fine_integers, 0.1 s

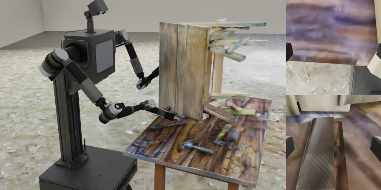R 502 163 22, 48 74 -48, 84 -54 1, 72. L 481 420 104, 4 -1 -100, 0 -100 1, 82. Camera 950 -1679 866, -32 88 -34, 94 34 0
50205,16256,2206,-20591,-11390,-12345,7187,48131,42016,10422,31322,-40,604,8200

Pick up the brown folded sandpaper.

50145,16291,1741,-20572,-11384,-12357,6495,48133,42030,10417,31328,-31,604,8200
